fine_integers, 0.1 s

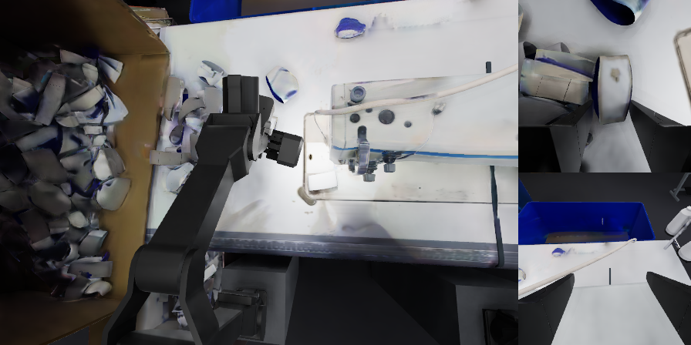R 357 -230 311, 78 1 -63, 0 -100 -2, 86. L 356 217 21, 32 -1 -95, -27 -96 -8, 41. Camera 188 111 588, 16 19 -97, 3 -98 -18
35684,-23032,31119,-28187,132,-13508,8600,35561,21737,2069,-30359,4319,-5070,4120

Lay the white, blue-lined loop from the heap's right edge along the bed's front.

35685,-23032,31120,-28183,127,-13498,8600,35538,21755,2004,-30390,4286,-5080,3502
